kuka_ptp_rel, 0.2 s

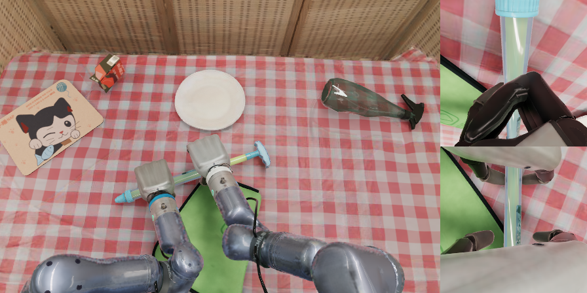R joints 90 -101 4 -64 -2 41 -42, 491 27 71, -12 29 -95, 93 38 0, 51, tips -7 88 123, -20 130 144, -26 79 95, -37 81 73, -56 79 71. L joints -84 -117 -25 -61 -20 83 54, 456 108 31, 12 -32 -94, 93 38 0, 21, tips 13 94 113, 31 117 137, 29 79 81, 42 79 67, 57 78 57. Camera 248 -13 861, 36 -1 -93, 3 -100 3

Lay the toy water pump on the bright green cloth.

R: PTP_REL {A1 -0.02, A2 -0.39, A3 0.07, A4 0.51, A5 -0.12, A6 -0.18, A7 0.08}
R: GRIP(58.9)
L: PTP_REL {A1 -1.32, A2 0.60, A3 1.98, A4 -0.10, A5 -2.25, A6 -0.48, A7 -1.58}
L: GRIP(0.0)
